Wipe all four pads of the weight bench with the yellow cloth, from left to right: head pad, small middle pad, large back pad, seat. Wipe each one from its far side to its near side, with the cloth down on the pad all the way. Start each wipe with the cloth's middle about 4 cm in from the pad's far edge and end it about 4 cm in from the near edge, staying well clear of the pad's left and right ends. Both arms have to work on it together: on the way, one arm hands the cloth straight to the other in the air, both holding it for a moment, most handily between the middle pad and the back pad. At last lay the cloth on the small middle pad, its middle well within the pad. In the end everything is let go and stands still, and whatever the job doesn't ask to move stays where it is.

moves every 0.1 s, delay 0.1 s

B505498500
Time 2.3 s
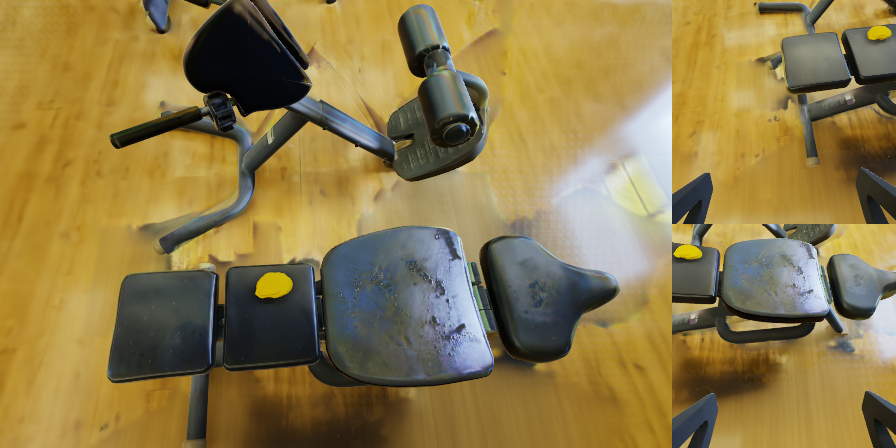C563 R545620184509562578599483502089e539589034 L399619181492562578599512501089e410589030 E500553

R498498501 L502498501 B509496500
R498498501 L502498501 B514495500
R498499500 L502499501 B517493500
R498499500 L502499500 B518492500
R498500500 B518492500
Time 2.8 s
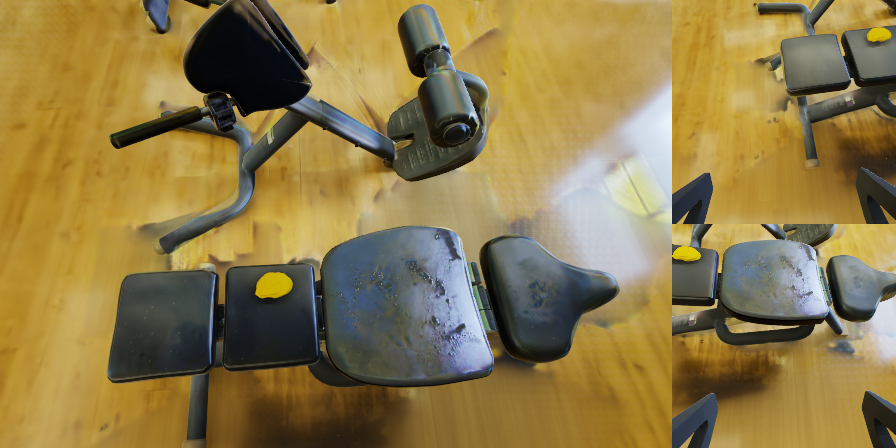C563 R546620187509562578599483502089e540589036 L400619184492562578599512501089e411589033 E500553

B518492500
B518492500
B519492500
B519492500
B519492500
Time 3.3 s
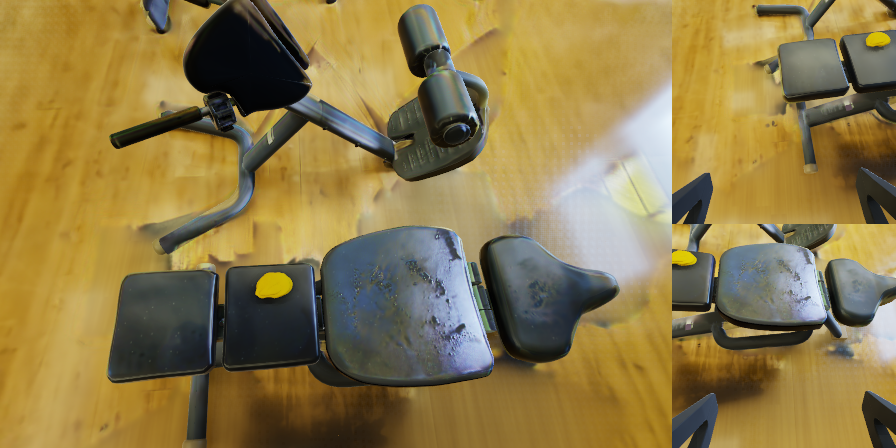C563 R548620194509562578599483502089e543589043 L402619190492562578599512501089e413589039 E500553

B518492500
B518492500
B518492500
B518492500
B518492500
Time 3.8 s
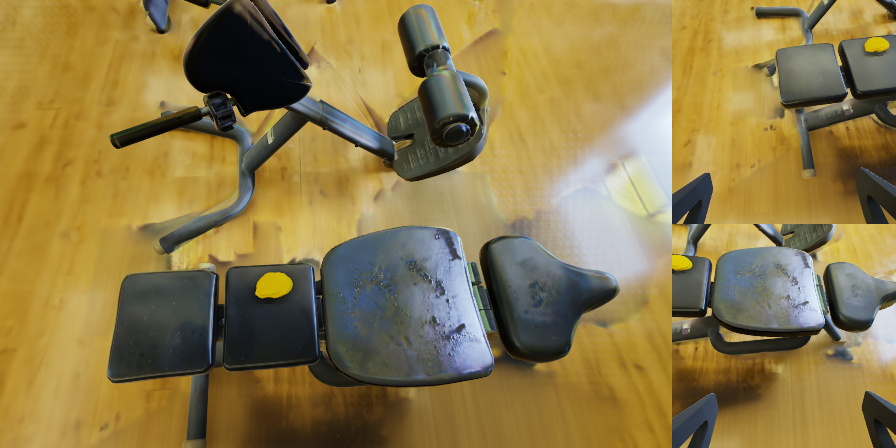C563 R550620199509562578599483502089e545589048 L405619196492562578599512501089e415589045 E500553

B519492500
B519492500
B519492500
B518492500
B518492500
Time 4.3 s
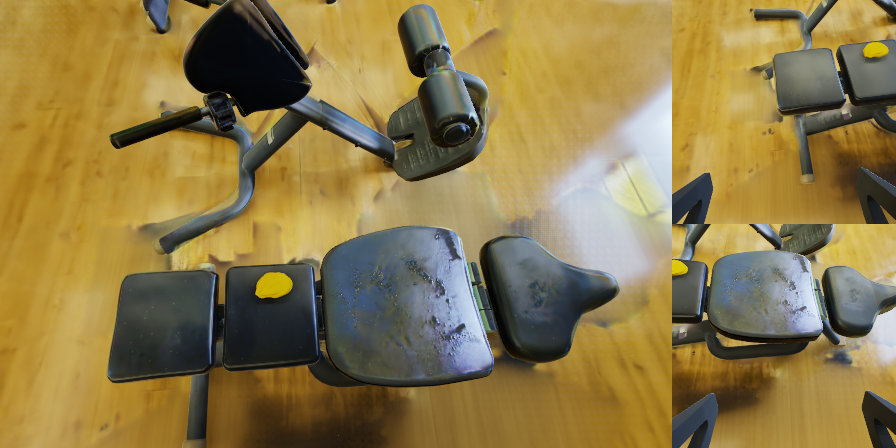C563 R552620205509562578599483502089e547589054 L406619201492562578599512501089e417589050 E500553

B518492500
B518492500
B518492500
B518492500
B518492500
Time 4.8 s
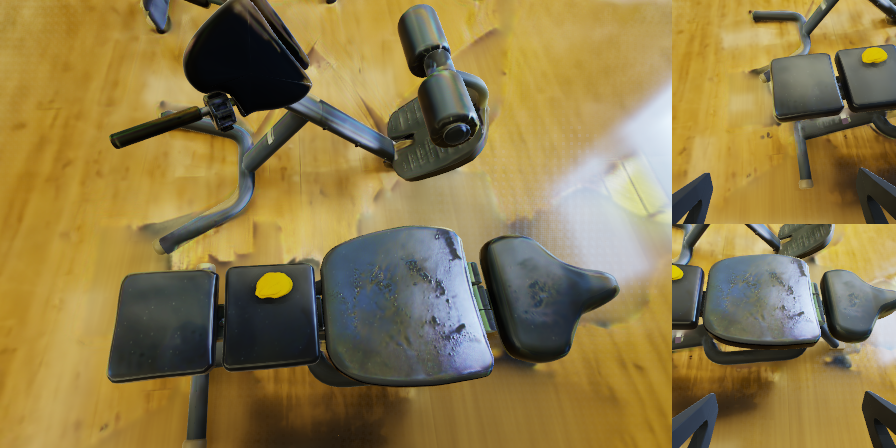C563 R555620211509562578599483502089e549589060 L409619208492562578599512501089e419589057 E500553

B519492500
B519492500
B519492500
B518492500
B518492500
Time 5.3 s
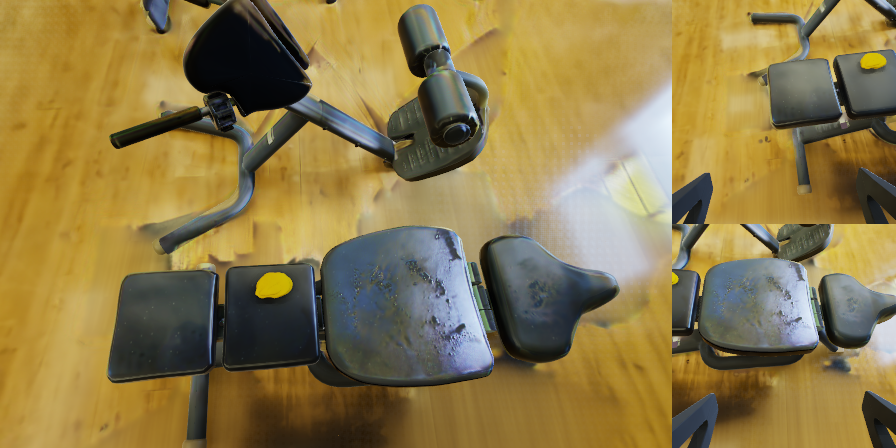C563 R557620216509562578599483502089e551589065 L411619213492562578599512501089e421589062 E500553

B518492500
B518492500
B519492500
B519492500
B519492500
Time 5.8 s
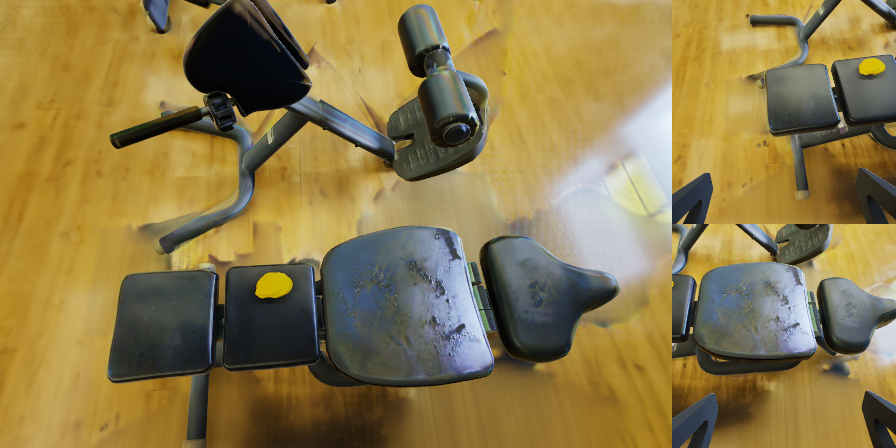C563 R559620223509562578599483502089e553589072 L413619219492562578599512501089e424589068 E500553

B518492500
B518492500
B518492500
B518492500
B518492500
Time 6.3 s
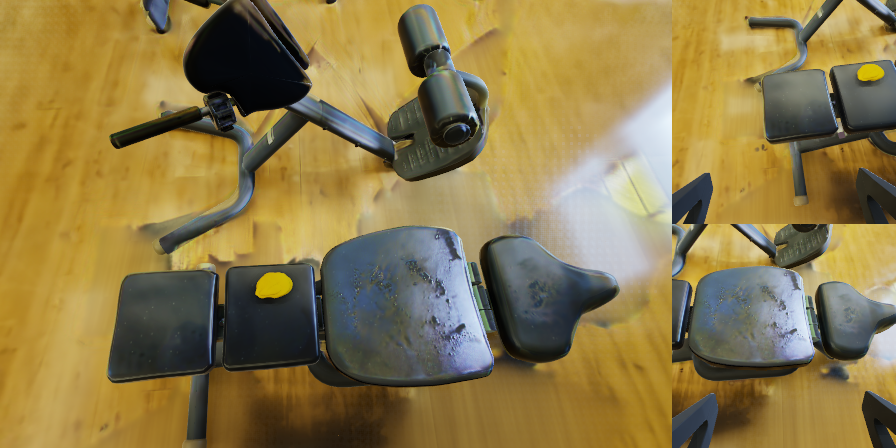C563 R561620228509562578599483502089e555589077 L415619225492562578599512501089e426589073 E500553

B518492500
B518492500
B519492500
B519492500
B519492500
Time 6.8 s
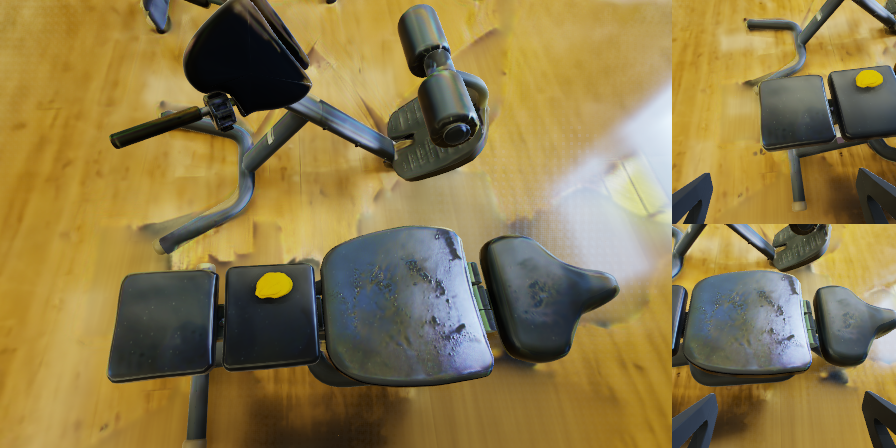C563 R563620234509562578599483502089e558589083 L417619231492562578599512501089e428589080 E500553

B518491500
B518491500
B518492500
B518492500
B519492500
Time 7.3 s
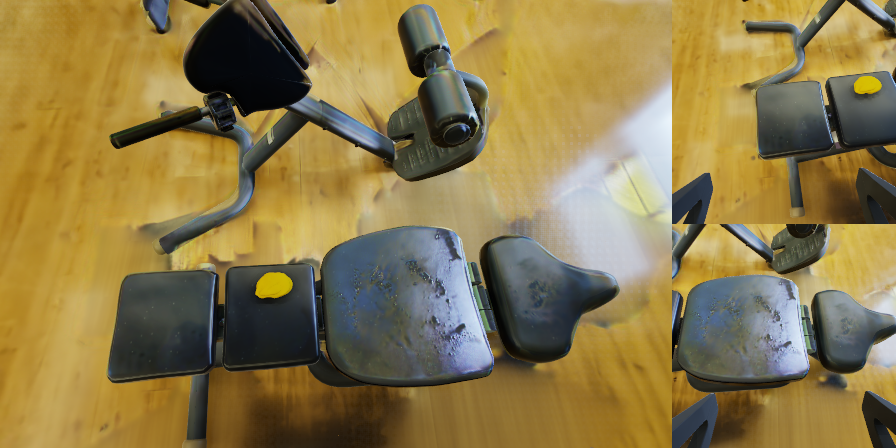C563 R565620239509562578599483502089e560589088 L420619236492562578599512501089e430589085 E500553

B519492500
B519492500
B518492500
B518492500
B518492500
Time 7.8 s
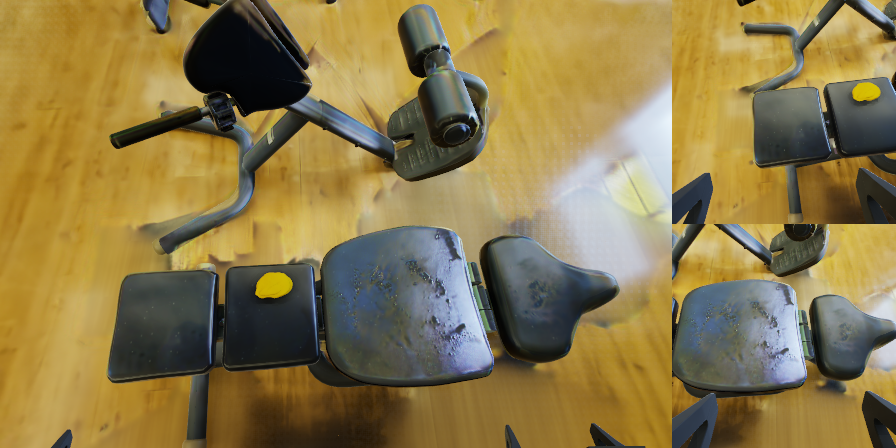C563 R568620245509562578599483502089e562589094 L422619242492562578599512501089e432589091 E500553

B518492500
B519492500
B519492500
B519492500
B518492500
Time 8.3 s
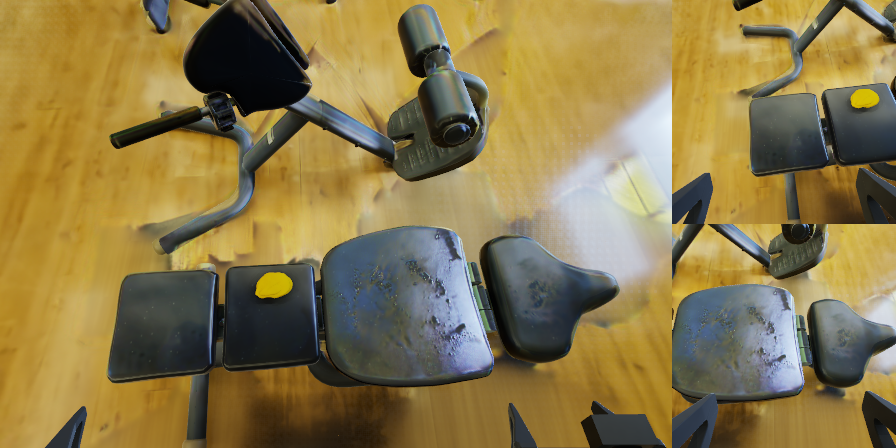C563 R570620251509562578599483502089e564589100 L424619248492562578599512501089e434589097 E500553

B518492500
B518492500
B518492500
B518492500
B518492500
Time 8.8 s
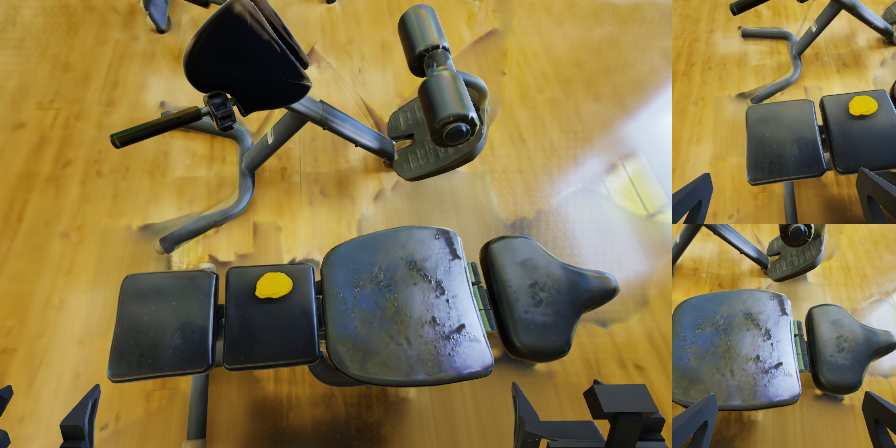C563 R572620257509562578599483502089e566589106 L426619254492562578599512501089e437589103 E500553

B518492500
B518492500
B519492500
B519492500
B519492500
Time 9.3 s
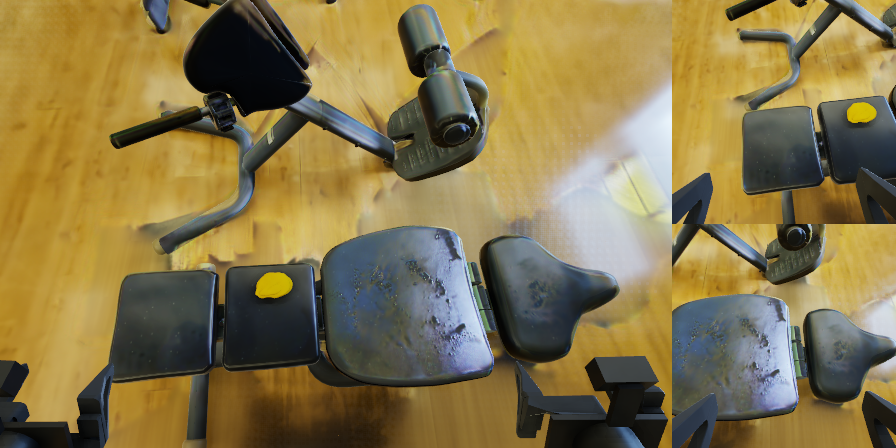C563 R574620262509562578599483502089e568589112 L428619259492562578599512501089e439589108 E500553

B519492500
B518492500
B518492500
B518492500
B518492500
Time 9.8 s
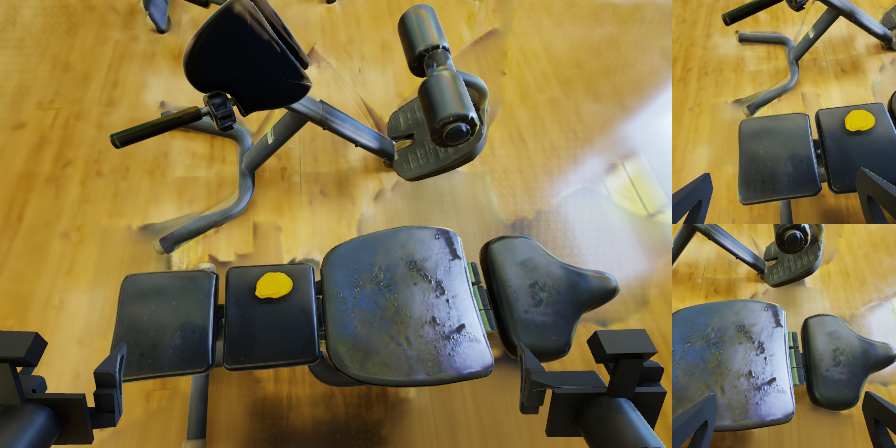C563 R576620268509562578599483502089e570589117 L430619265492562578599512501089e441589114 E500553

B518492500
B518492500
B518492500
B518492500
B519492500
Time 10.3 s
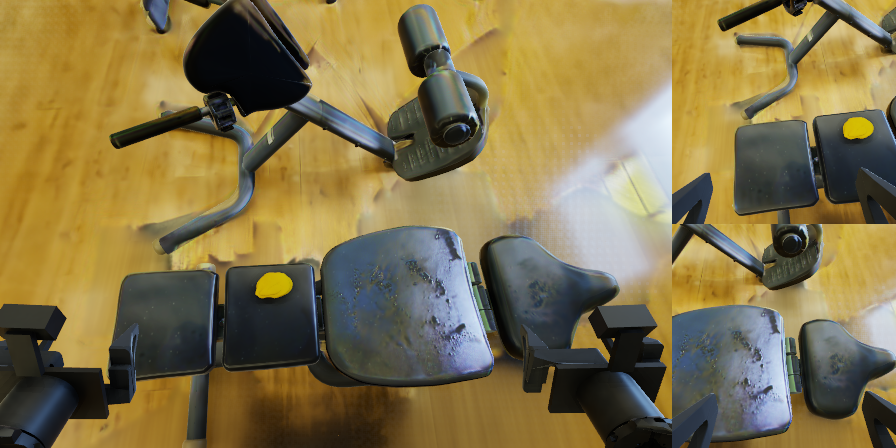C563 R578620274509562578599483502089e573589123 L432619271492562578599512501089e443589120 E500553

B519492500
B519492500
B519491500
B518491500
B518492500
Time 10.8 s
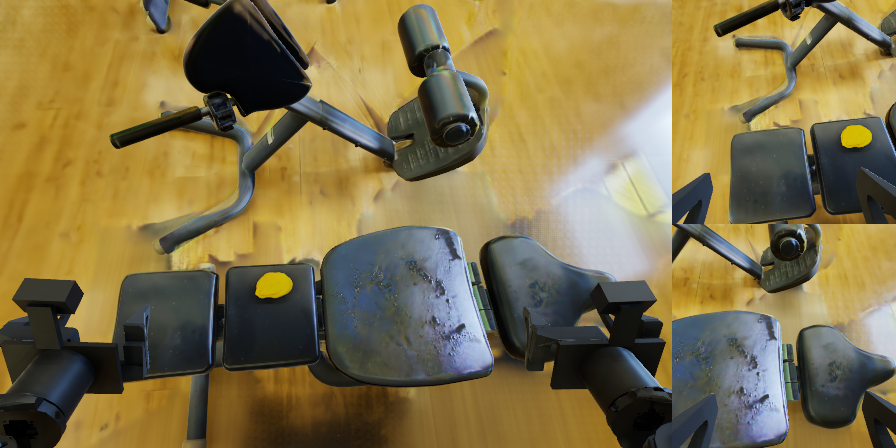C563 R581620281509562578599483502089e575589130 L435619277492562578599512501089e445589126 E500553

B518492500
B518492500
B518492500
B518492500
B518492500
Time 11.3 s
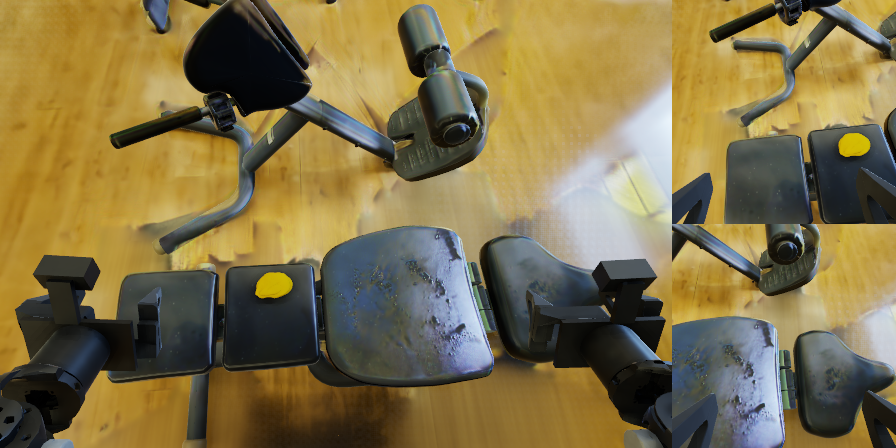C563 R583620286509562578599483502089e577589135 L437619283492562578599512501089e447589131 E500553

B518492500
B519492500
B519492500
B519492500
B519492500
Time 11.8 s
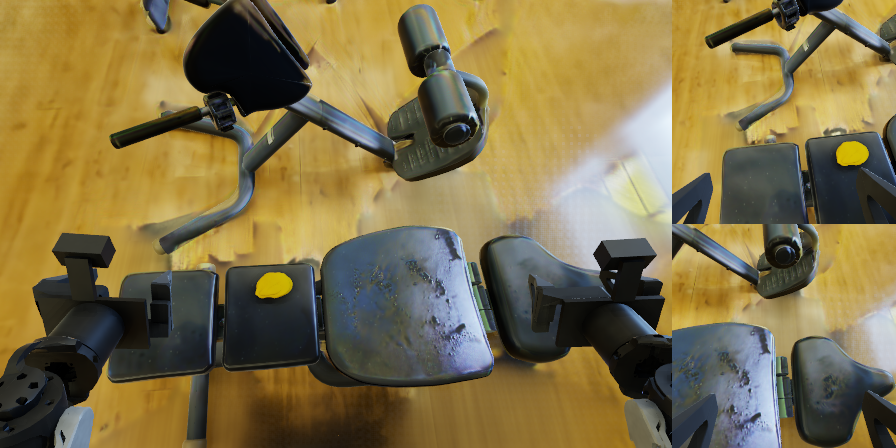C563 R585620292509562578599483502089e579589141 L439619288492562578599512501089e450589137 E500553

B518492500
B518492500
B518492500
B518492500
B518492500
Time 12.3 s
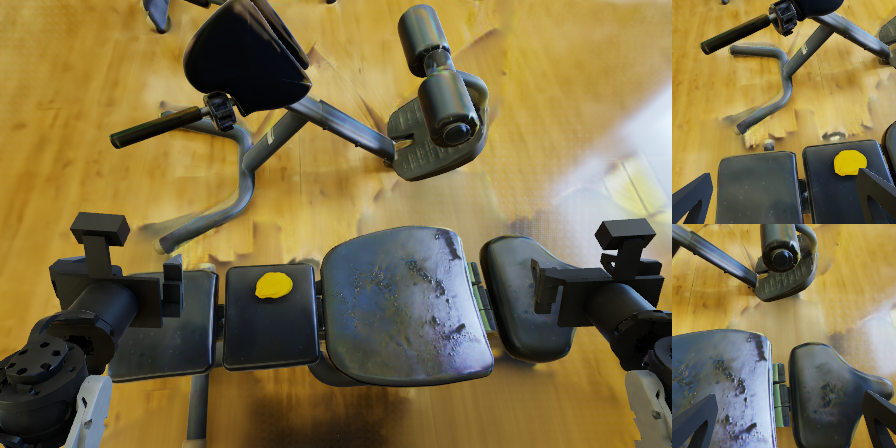C563 R587620298509562578599483502089e582589147 L441619295492562578599512501089e452589144 E500553

B518492500
B518492500
B518492500
B519492500
B519492500
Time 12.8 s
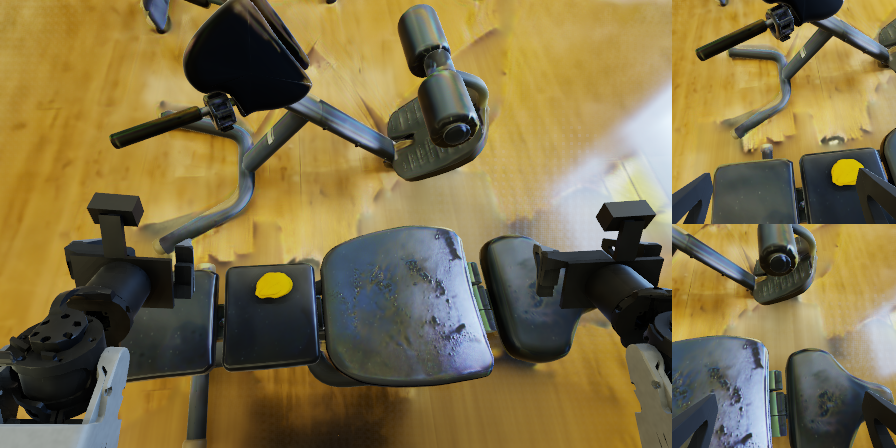C563 R589620303509562578599483502089e583589152 L443619300492562578599512501089e454589149 E500553

B519492500
B514494500
B509495500
B505497500
hold
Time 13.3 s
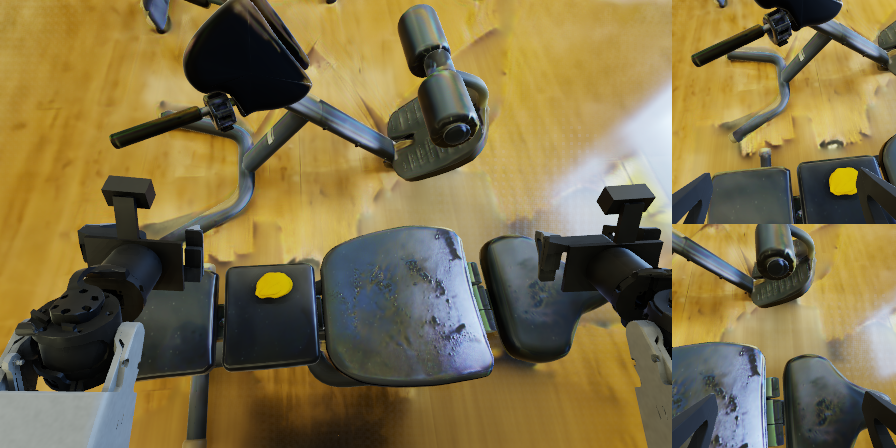C563 R591620308509562578599483502089e586589157 L445619305492562578599512501089e455589153 E500553

hold
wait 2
R494508503499494501495 L500509501500506500495
R488516507499488501495 L500517502499512500495
R486524510498485500500 L495526503498514501500
R489526512498486500500 L490529503498513502500
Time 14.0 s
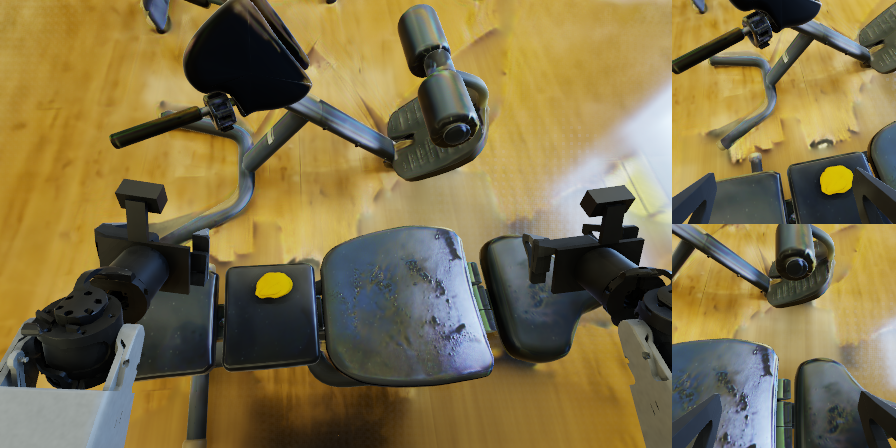C563 R586626310497563578598485516084e590588160 L448625305503563577599510487084e449588154 E500553

R486526514499486501500 L492527506500513502500
R484525514499486501500 L496527506500514501500
R485526514498486500500 L497528505499514501500
R486526514498486500500 L495528505498513501500
R487524515499486501500 L494527506499513501500
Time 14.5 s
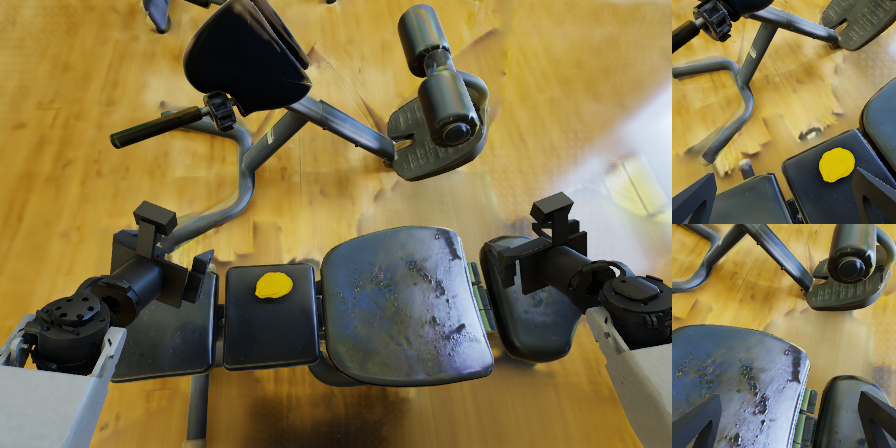C563 R577639314478565573592489538084e598586168 L447637307520564574593510466084e437585159 E500553

R486524515499486501500 L495527507500514501500
R486525515499486500500 L495527506499514501500
R485525515499486500500 L495528506499513502500
R484524516499486501500 L495526508500513502500
R485524516499486501500 L497526508499513501500
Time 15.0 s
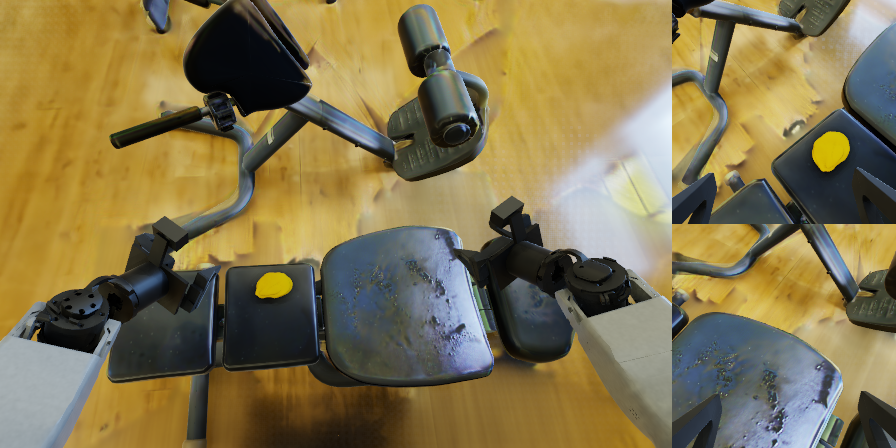C563 R567653319458566563579492561084e599582183 L448652308538565566582510444084e429582169 E500553

R485524517499487501500 L498526507499513501500
R483523517499487501500 L497525508500513501500
R478523516499486501500 L499525508500514500500
R480519516499488501500 L499526508499513500500
R487512514499491501500 L499513509499507501500
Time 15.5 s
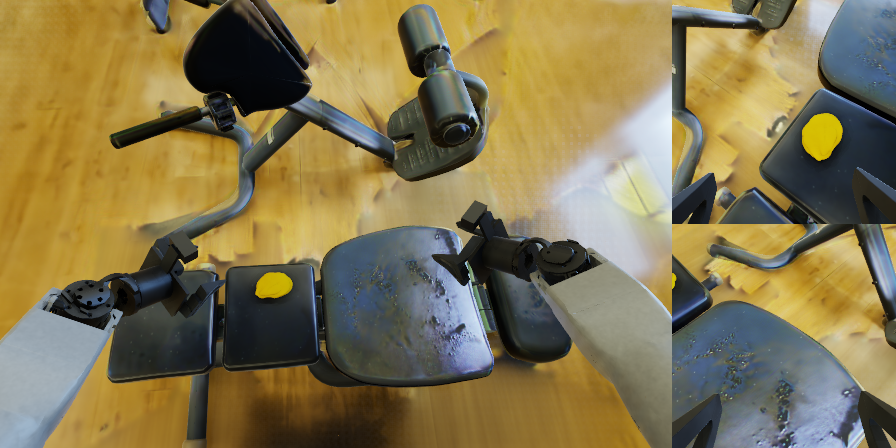C563 R560667324444567549562495578084e593576203 L448667309552566554565509425084e429578184 E500553

R490508513499493501500 L505513509500508500500
R490509510500493501500 L507508506501506499500
R489515509500494500500 L504519503498508500500
R484509510499492501500 L505509505500506500500
R479509506498488501500 L503518506500508500500
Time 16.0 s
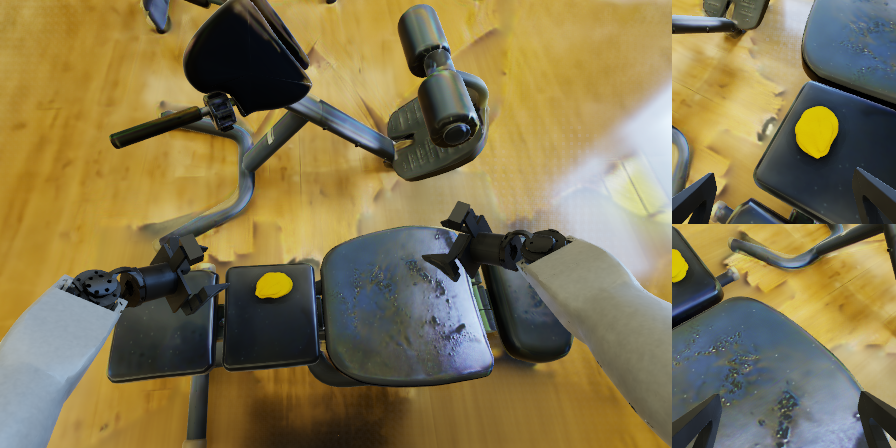C563 R556673327437567540551497586084e580566223 L450673310559567545555508417084e433576196 E500553

R487512512500492501500 L504514504501506500500
R489522508501495498500 L499527500498507501500
R493521506500496499500 L501518501500506500500
R494515504499495502500 L497513501
R492517504499494500500 L503515504501506500500
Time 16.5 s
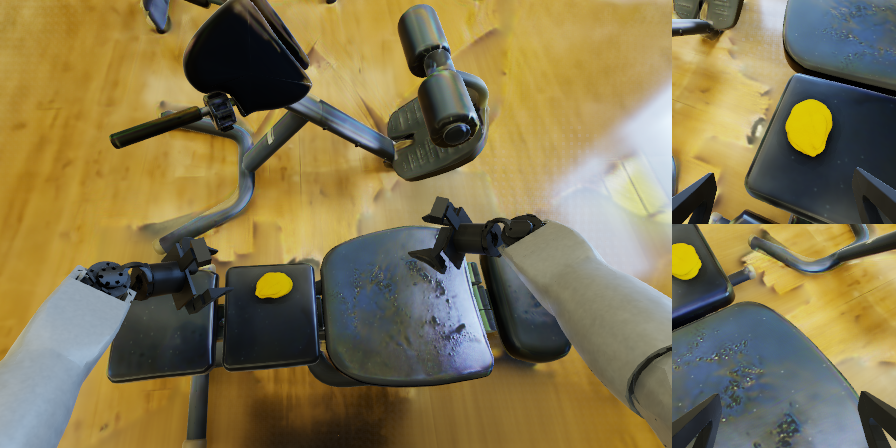C563 R549678330433567531540498591084e575570232 L452679312564567538545507411084e431586199 E500553

R493515507500495500500 L500518499500505500500
R495508510500496502500 L497515499
R490513507501494500500 L503516502500506500500
R492514507501495500500 L500518499499506501500
R495511505499496502500e498518508 L497513502
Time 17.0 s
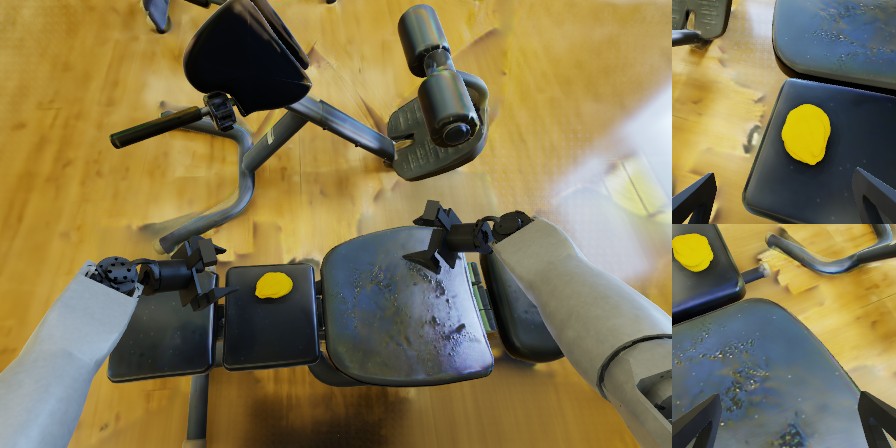C563 R547683331430567524532499595084e575579234 L454683312567567532537507407084e429596198 E500553

R491515504500494500500e494518509 L504514505501506500500
R492512508501495500500 L501515501500506500500
R494510507499496502500 L498513500
R491513506500495501500 L504514503500505500500
R494515507500494501500 L500517500500505500500
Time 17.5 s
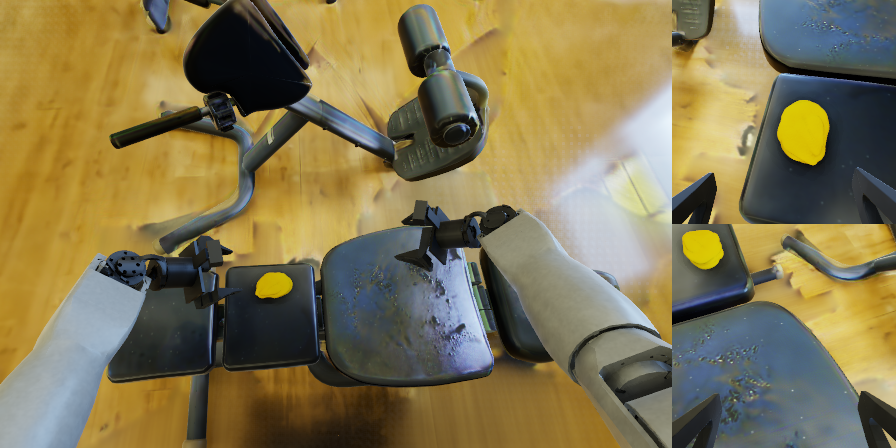C563 R543687333427566517524501597084e573586237 L456687313569567526530507405084e426606200 E500553

R495512505499495501500 L498515500
R493514505500495500500 L503513502500505500500
R494512507500496501500 L502513500500505500500
R492514505500495500500 L502517501500505501500
R494512505499495501500 L501511502500503501500
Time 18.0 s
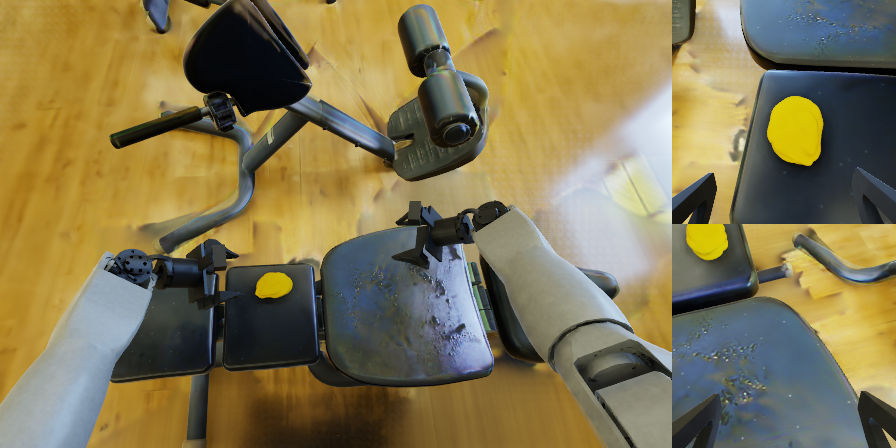C563 R541692334425566511517502599084e573595240 L457692313571567520522506403084e424616200 E500553

R493512506500495501500 L502513502500504500500
R493512507500495501500 L502513502500504500500
R493513506500494501500 L502514501500505500500
R492512505500494501500 L502511502500505500500
R493512505500495501500 L501509503500504500500
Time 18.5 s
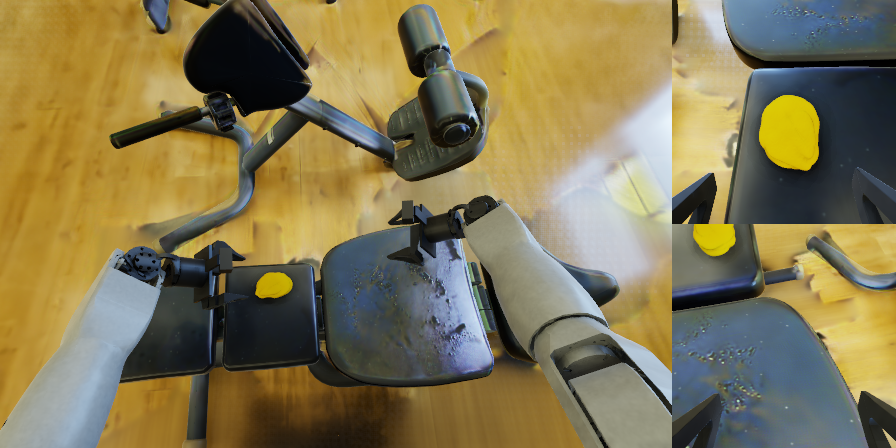C563 R538696336424565504508503600084e572603243 L459696312573567514514505401084e422627201 E500553

R494512504499495500500 L501509504500504500500
R495511504500495500500 L501510502500504501500
R495510505500495500500 L501510502500504501500
R496509503500496500500 L501507502
R497506503 L499506503
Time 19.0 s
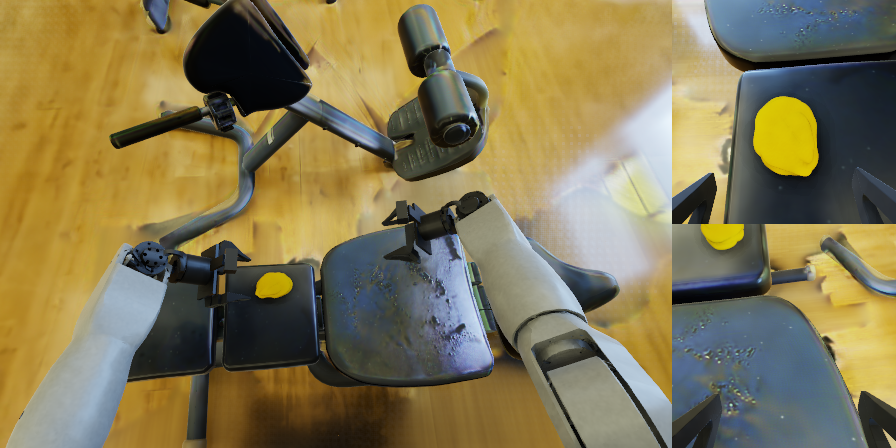C563 R536699338423564497500505600084e571611245 L461698313573568508507505400084e420637202 E500553

R498504501 L498503502
R499502501 L498501501
L498500501
L498500501
hold
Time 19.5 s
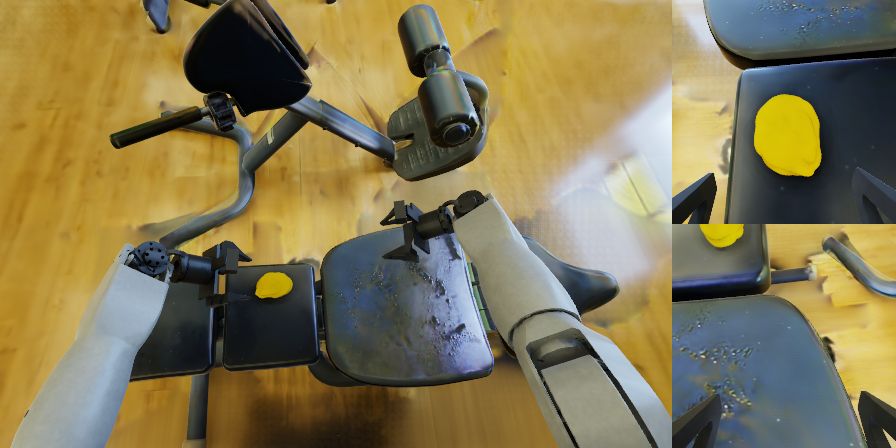C563 R536700338423564497499504600084e571613246 L461699313573568508507505400084e420639202 E500553

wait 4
L511508500
L521514500500501500500
L519512500
L521514499
L516516501501501499500
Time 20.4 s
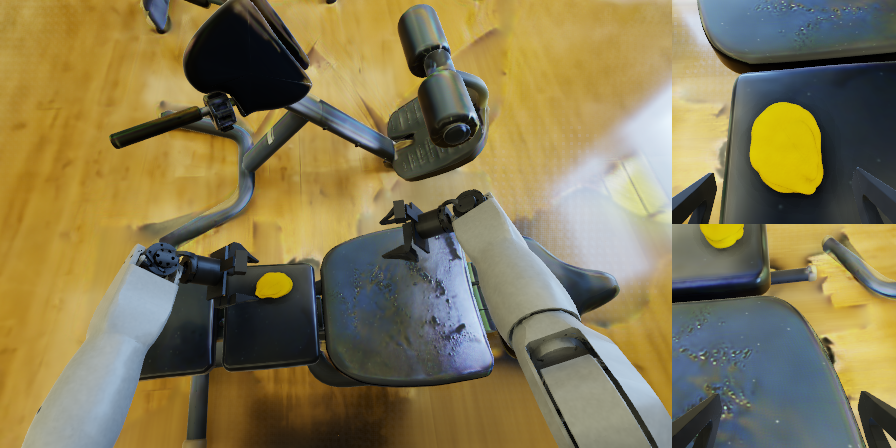C563 R535700338423564497499504600084e571613246 L465702313573568507506504400084e422640203 E500553

L513517501
L511513500
L510511500
L507511500
L504512500
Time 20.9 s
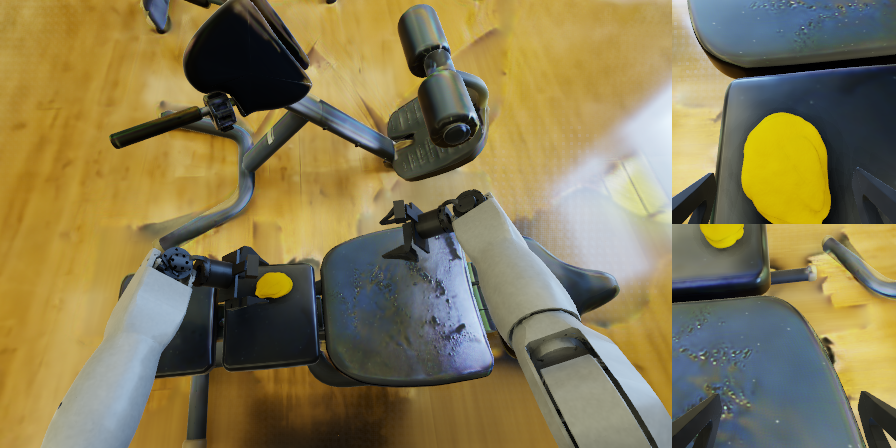C563 R535700338423564497499504600084e571613246 L469707314574567508506505400084e426641205 E500553

L504511500
L505510500
L506510500
L505508500
L504506500
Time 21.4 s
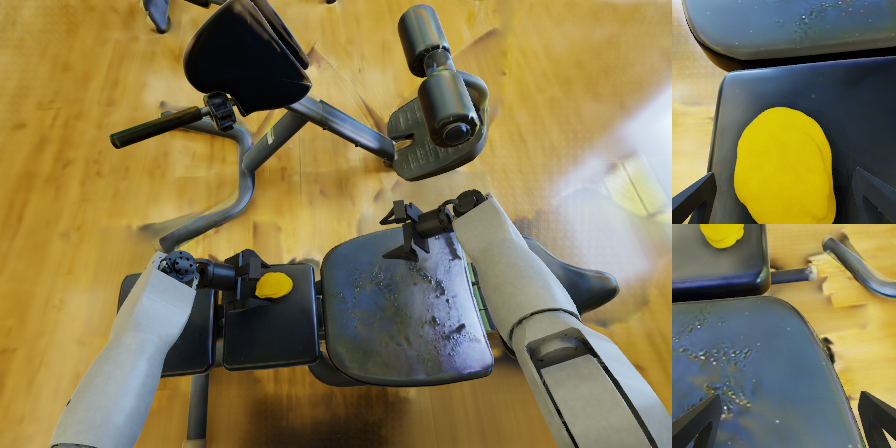C563 R535700338423564497499504600084e571613246 L470711314573567508506505400084e428641206 E500553

L504504500
L503503501
L503503500
L503502500
L503502500
L502503500
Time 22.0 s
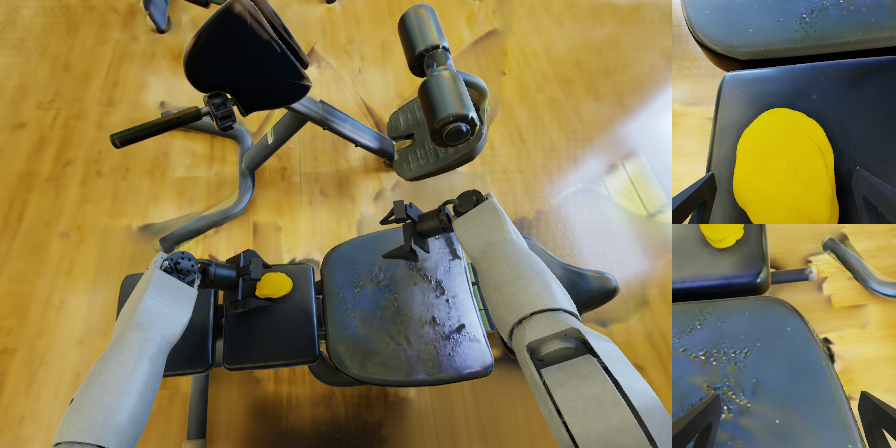C563 R535700338423564497499504600084e571613246 L470712314574567508506505400084e428641206 E500553

L501502500
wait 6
L499502500
L500502500
hold
L500503500
L501504500
L501503500500501500495
L502502500500501500495
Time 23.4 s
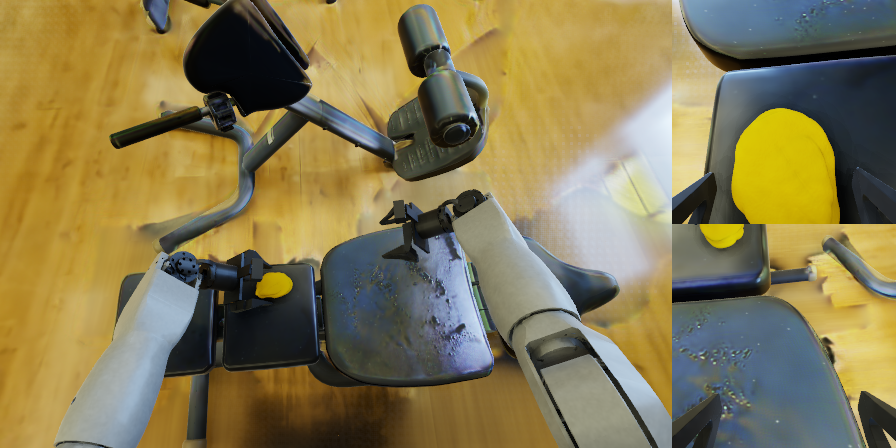C563 R535700338423564497499504600084e571613246 L471712314573567508506505400083e429641206 E500553

L502502500500500500490
L502502500500500500490
L502502499500500500490
L501502499500500500490
L501503499500500500490
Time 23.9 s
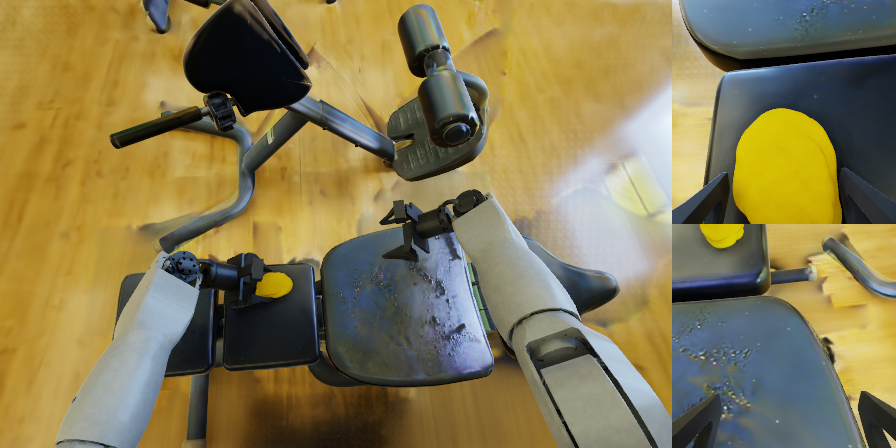C563 R535700338423564497499504600084e571613246 L471712314573568508505505400066e429641207 E500553

L501502500500500500490
L501502500500500500490
L500502500500500500490
L500502500500500500490
L500502500500500500490
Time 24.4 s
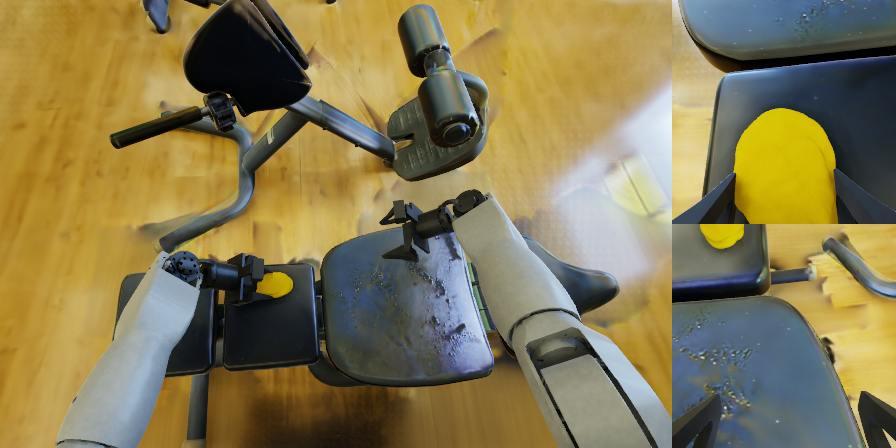C563 R535700338423564497499504600084e571613246 L471712314573567508505506400056e429641207 E500553

L500501500500500500490
L500501500500500500495
L499502500500500500495
L499497500500500500495
L500491500500500500505
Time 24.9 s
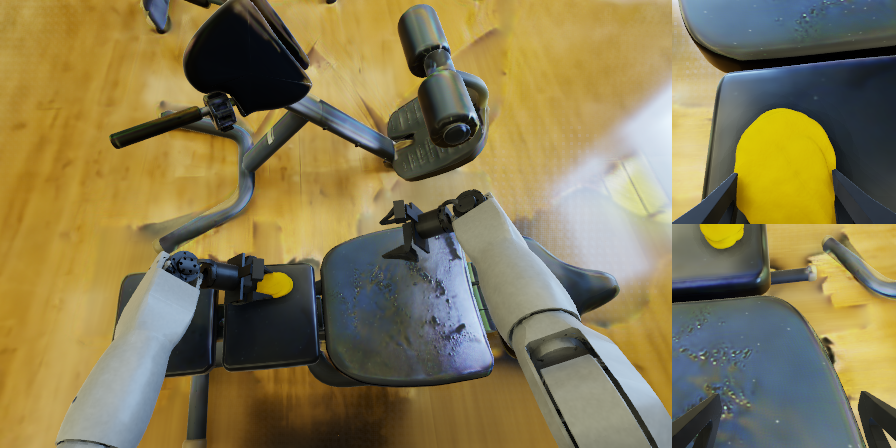C563 R535700338423564497499504600084e571613246 L471712314573568508505505400054e429641207 E500553

L500485500
L497484499
L494491499
L494498499
L497502499
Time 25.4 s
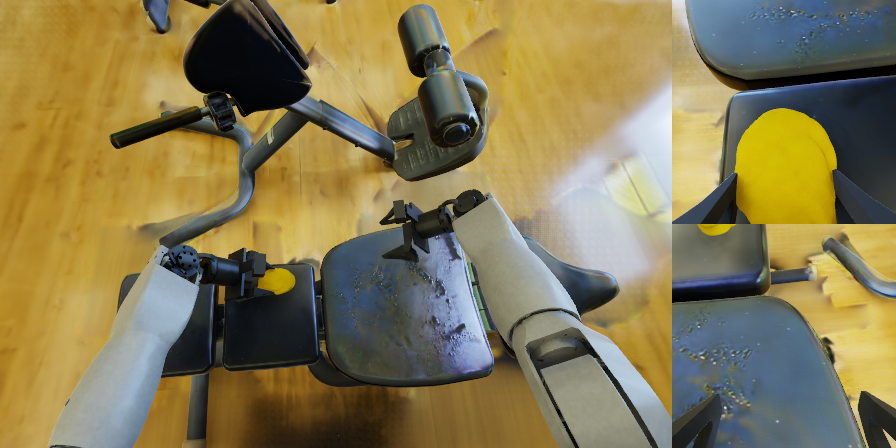C563 R535700338423564497499504600084e571613246 L473706315573568507504506400055e427641205 E500553

L498503498
L498503498
L498502499
L498502499
L498502500
L499502500
